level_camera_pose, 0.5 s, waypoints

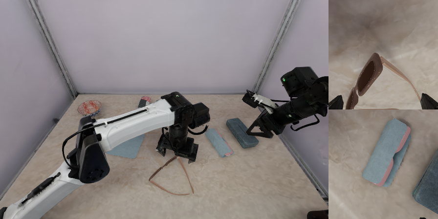R 312 402 377, -40 86 32, 71 6 70, 59. L 45 510 331, 2 100 1, 95 -1 -32, 89. Camera 579, 0 64 76, 100 0 0
R578601344460586532571506570059 L511627333502600501595499468089

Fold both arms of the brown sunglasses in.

R580602346463586535570501571060 L511627333502600502595499468090
